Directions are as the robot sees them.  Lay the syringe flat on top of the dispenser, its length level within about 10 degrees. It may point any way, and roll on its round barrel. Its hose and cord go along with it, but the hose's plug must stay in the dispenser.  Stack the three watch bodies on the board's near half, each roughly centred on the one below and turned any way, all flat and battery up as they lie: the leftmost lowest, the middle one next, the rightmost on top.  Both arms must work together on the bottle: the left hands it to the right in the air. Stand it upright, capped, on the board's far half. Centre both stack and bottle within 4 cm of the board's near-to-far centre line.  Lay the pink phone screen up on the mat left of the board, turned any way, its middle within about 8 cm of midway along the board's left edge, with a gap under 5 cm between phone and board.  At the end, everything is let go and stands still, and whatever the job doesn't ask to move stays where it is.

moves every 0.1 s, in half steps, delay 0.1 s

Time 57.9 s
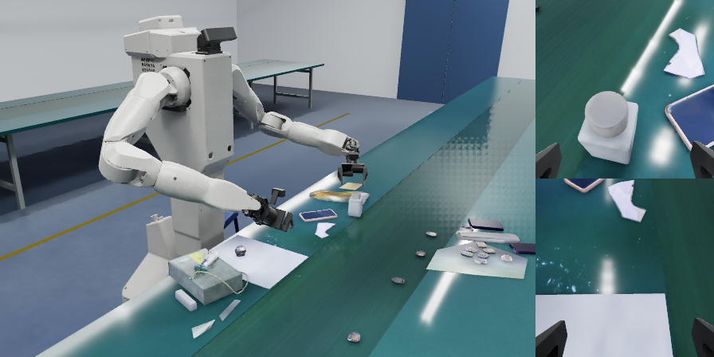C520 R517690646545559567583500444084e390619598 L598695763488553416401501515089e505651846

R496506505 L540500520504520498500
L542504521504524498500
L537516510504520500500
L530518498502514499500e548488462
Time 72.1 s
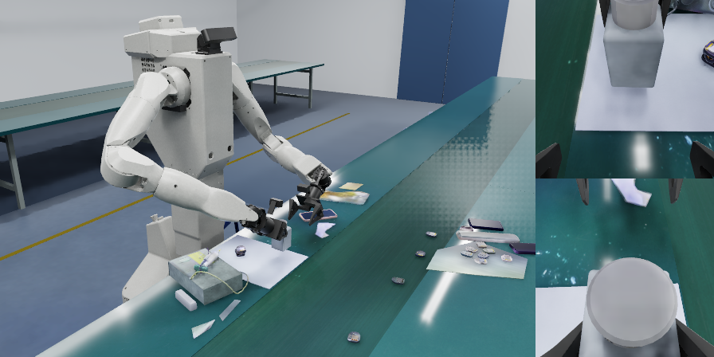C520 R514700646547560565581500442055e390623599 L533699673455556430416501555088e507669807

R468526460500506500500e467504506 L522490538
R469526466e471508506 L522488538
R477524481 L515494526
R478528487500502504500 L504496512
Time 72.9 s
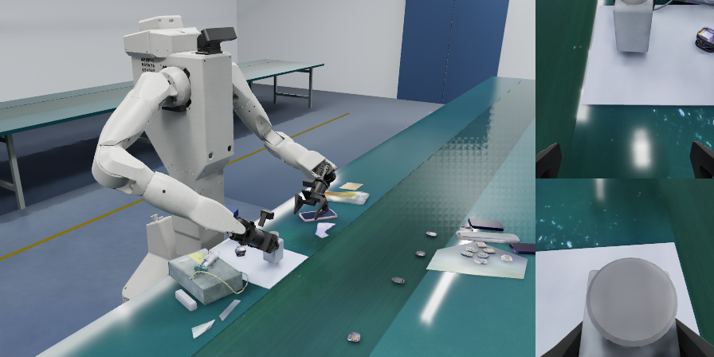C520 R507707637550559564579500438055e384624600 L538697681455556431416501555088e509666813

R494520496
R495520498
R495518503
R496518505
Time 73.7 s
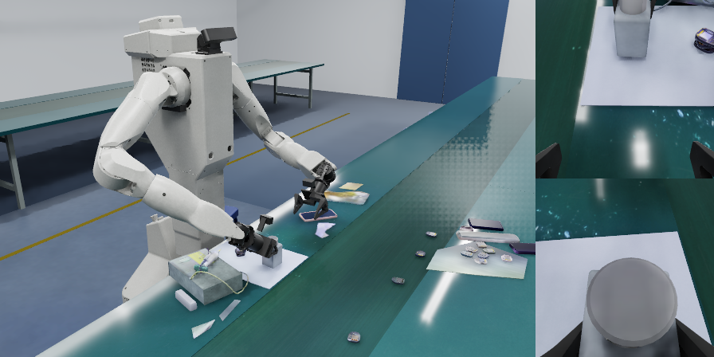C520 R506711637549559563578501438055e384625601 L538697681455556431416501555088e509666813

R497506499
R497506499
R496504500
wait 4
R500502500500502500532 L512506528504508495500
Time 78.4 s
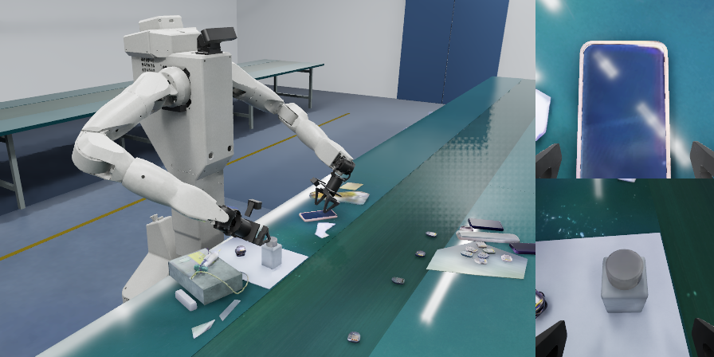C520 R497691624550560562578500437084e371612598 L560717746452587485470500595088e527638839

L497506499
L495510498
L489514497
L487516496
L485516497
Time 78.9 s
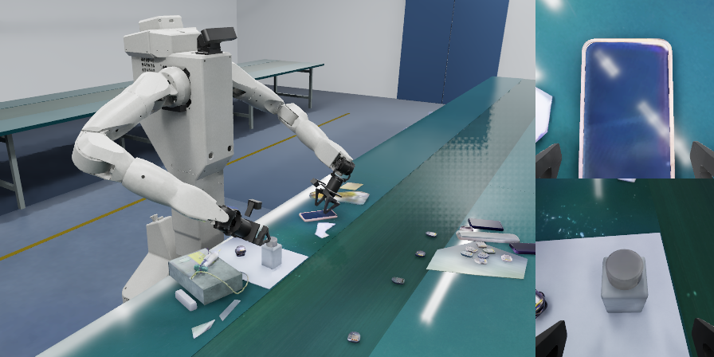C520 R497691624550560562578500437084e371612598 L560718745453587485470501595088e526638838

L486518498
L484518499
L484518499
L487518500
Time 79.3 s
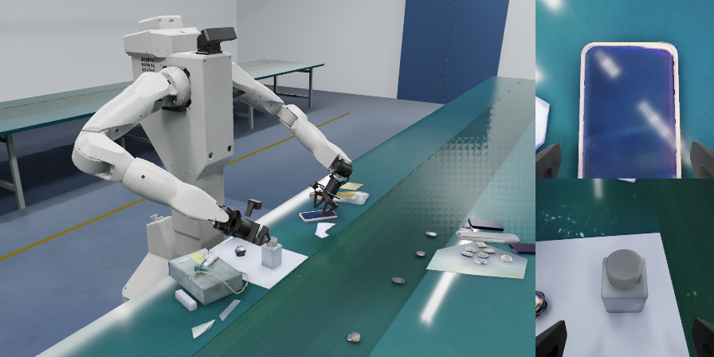C520 R497691624550560562578500437084e371612598 L559721744453587485470501595088e526639837

L490520503
L494520501
L492522502
L492520502
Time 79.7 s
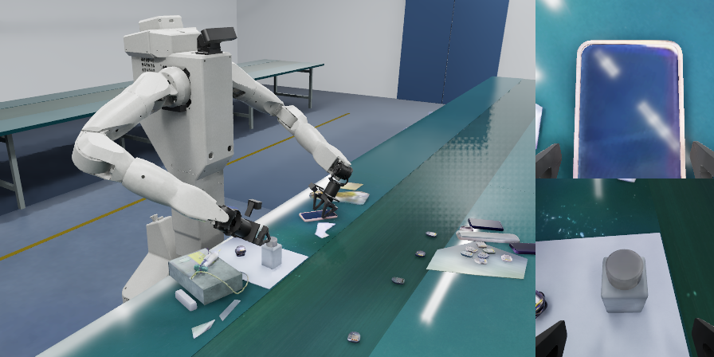C520 R497691624550560562578500437084e371612598 L559723744453587485470500595088e526640837

L492516502
L493510504501502502481
L494506501500502500481
L494504501500500500489
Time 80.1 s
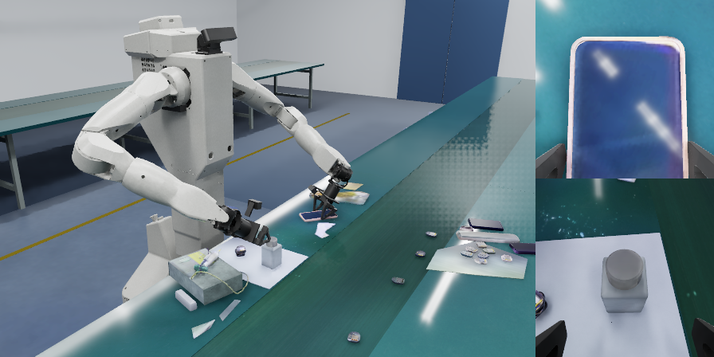C520 R497691624550560562578500437084e371612598 L558725744453587485470500595080e525641836

L496504500498500501493
L496504500498500501493
L496504500500500500493
L500500500
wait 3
L495478496500502500504
L493456490
L479450472500510500500
L470454459500518500500
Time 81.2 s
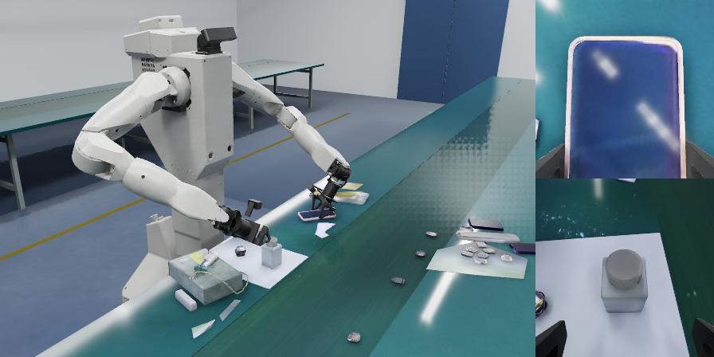C520 R497691624550560562578500437084e371612598 L556723743452587486472500596078e525641836

L465468441500522500500
L459478429498522501500
L458486432496520502500
L458488436498522501500e519508454
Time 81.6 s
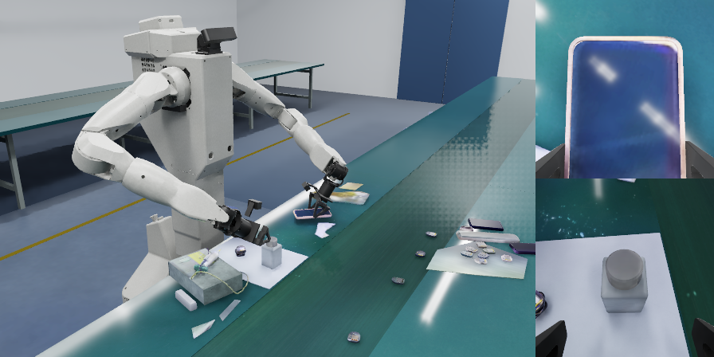C520 R497691624550560562578500437084e371612598 L549719734451587493485499599078e527643831

L461488437499524498500e525504451
L468482433498524496500
L470478428496522497500
L460482426498522501500
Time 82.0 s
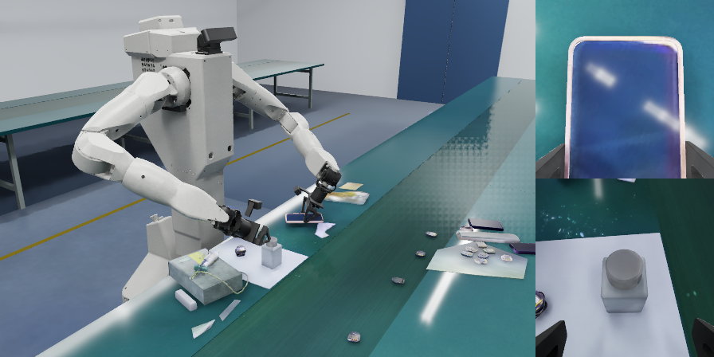C520 R497691624550560562578500437084e371612598 L540719724451587501499499600078e530646822

L455488431498524501500e524502436
L454490432498524501500e530494435
L464484431497524499500
L476476427497522499500
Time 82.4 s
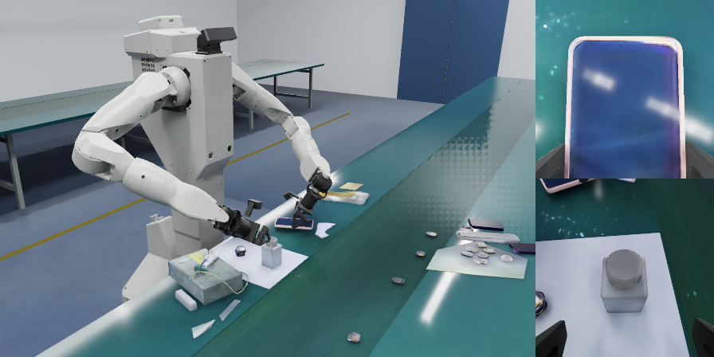C520 R497691624550560562578500437084e371612598 L529720713450586509516498599078e532648810

L469482426497522499500
L458490432498522501500e526488424
L455494438500522500500e530478426
L469492439499520498500e528476427
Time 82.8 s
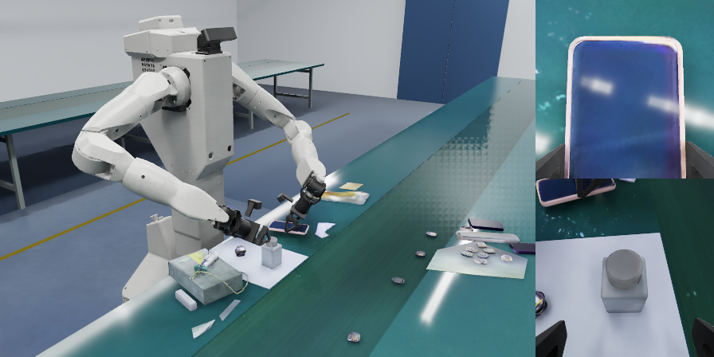C520 R497691624550560562578500437084e371612598 L521720701452586516530499595078e534649797

L486486438496516497500
L489488447496512500500
L491496473500508500500e518478466
L491504487500506500500e521474471
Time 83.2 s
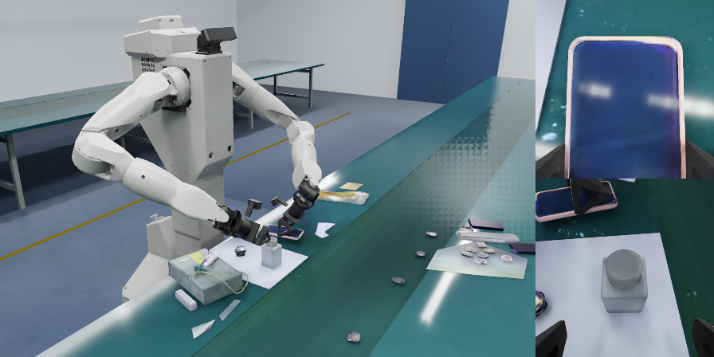C520 R497691624550560562578500437084e371612598 L516720692454587519540500592078e537647787

L501502484499504498500
L511496477499502498500
L508498485
L501500488e517478480
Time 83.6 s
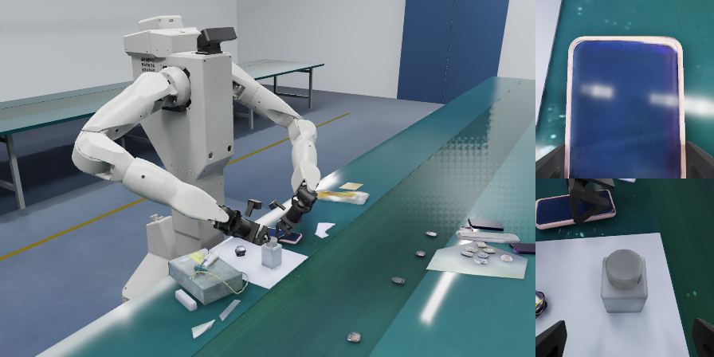C520 R497691624550560562578500437084e371612598 L515723691455587521542499591078e539645783

L502504495e519474484
L511500495
L513496491
L510502493
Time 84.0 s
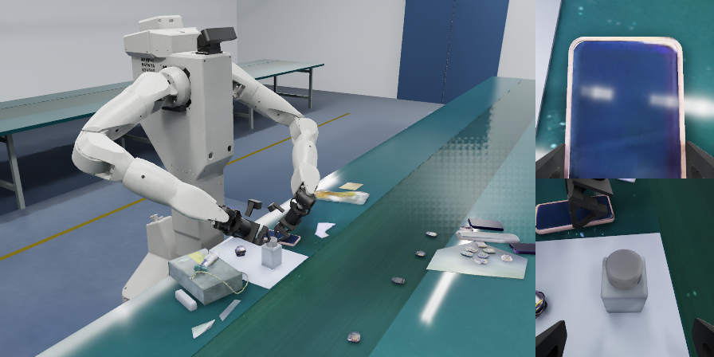C520 R497691624550560562578500437084e371612598 L514725691455586522543499590078e540643781

L505500493500502500514
L504498494500500500512
L502496495499500498510
L504496500
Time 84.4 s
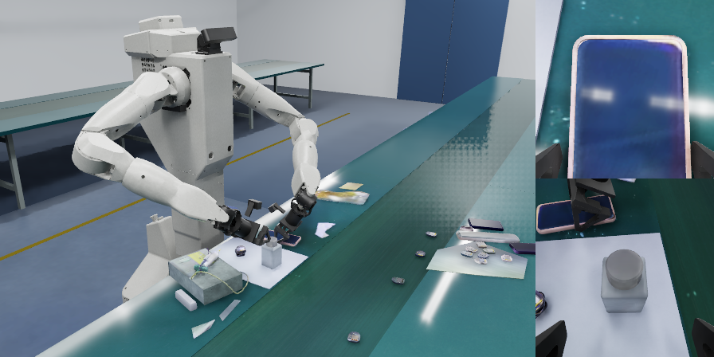C520 R497691624550560562578500437084e371612598 L515726690454586522543500590088e540643780

L504496500
L504496500
L503496501
L504496500
L502496499
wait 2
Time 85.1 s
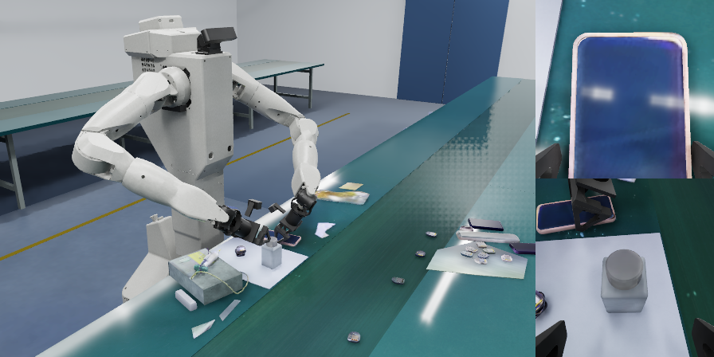C520 R497691624550560562578500437084e371612598 L515726689455587521543500590088e540642780

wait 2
L504474500
L509448500
L517426494
L529420490
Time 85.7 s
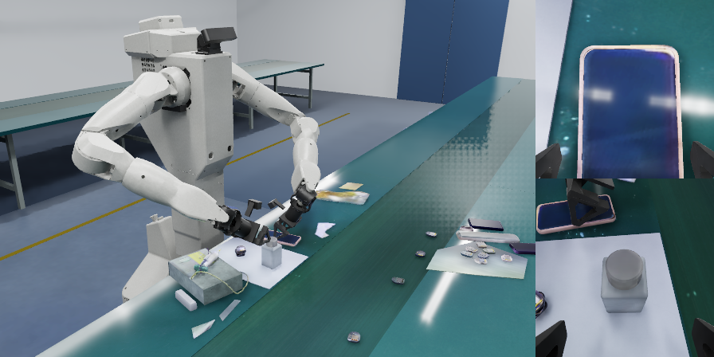C520 R497691624550560562578500437084e371612598 L515719689455586522544500590088e542640781

L529418487e538440494
L528418484e540432491
L525444487
L516474492
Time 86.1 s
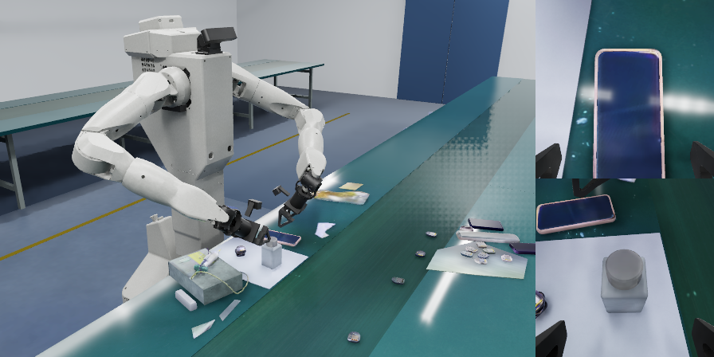C520 R497691624550560562578500437084e371612598 L519704687455587522543500590088e548632780

L504500503
L495512512
L496510509
L496508506
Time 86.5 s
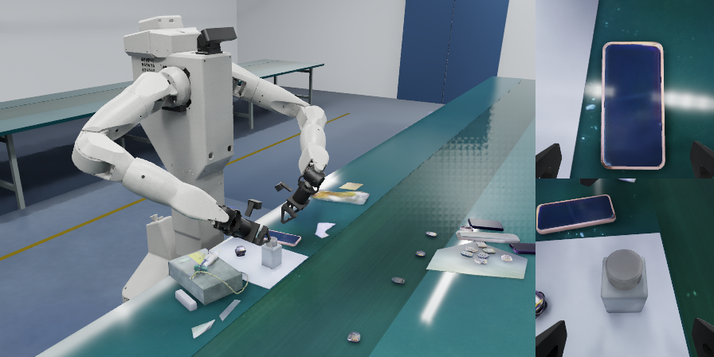C520 R497691624550560562578500437084e371612598 L521701685455587520543501590088e549629779

L497506504
L497504504
hold
hold
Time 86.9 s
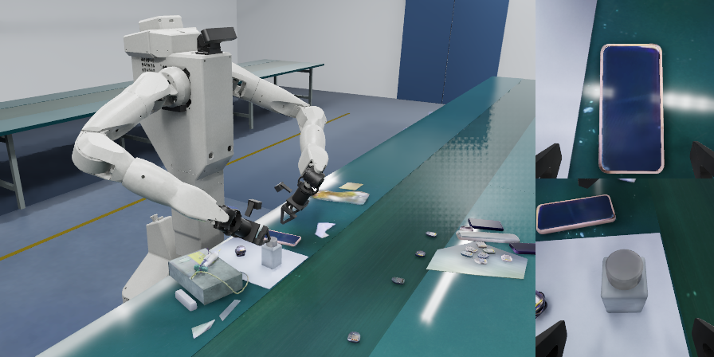C520 R497691624550560562578500437084e371612598 L521702686455587521543500590088e549629780

hold
hold
hold
hold
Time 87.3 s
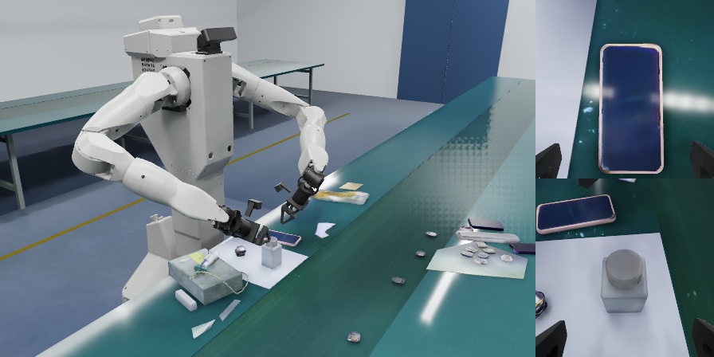C520 R497691624550560562578500437084e371612598 L521702686455587521543500590088e549629780

hold
hold
hold
hold
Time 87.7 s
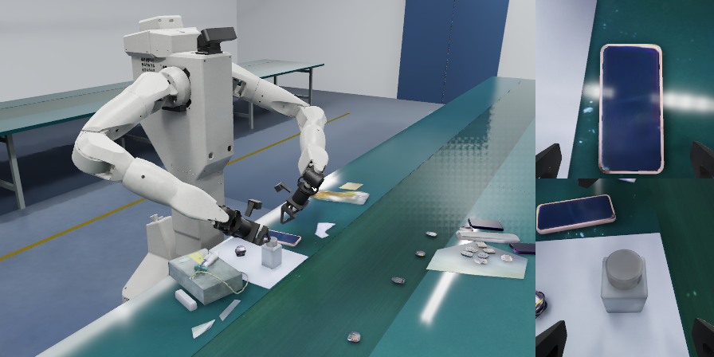C520 R497691624550560562578500437084e371612598 L521702686455587521543500590088e549629780

hold
hold
hold
hold
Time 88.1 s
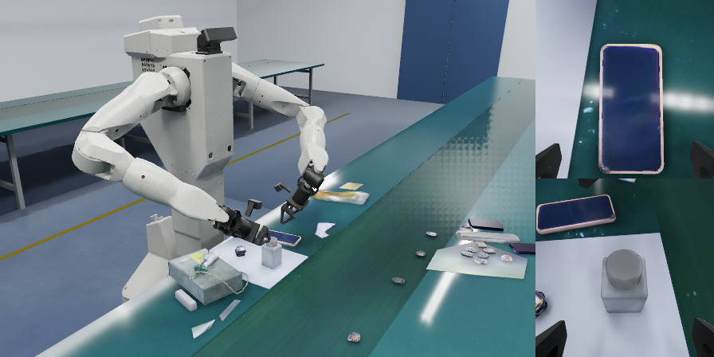C520 R497691624550560562578500437084e371612598 L521702686455587521543500590088e549629780

done
